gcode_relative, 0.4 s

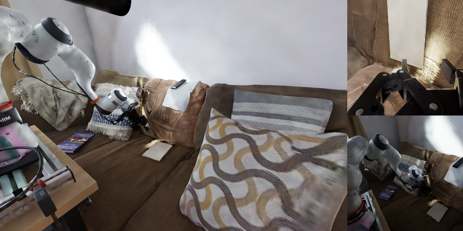R 577 22 101, 9 -65 -76, -21 73 -65, 56. Camera 26 -636 585, 73 55 -40, 60 -80 -1

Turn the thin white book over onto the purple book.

G91 G1 X-0.5 Y-38.5 Z-38.4 A0.0 B0.0 C0.0 S55.9
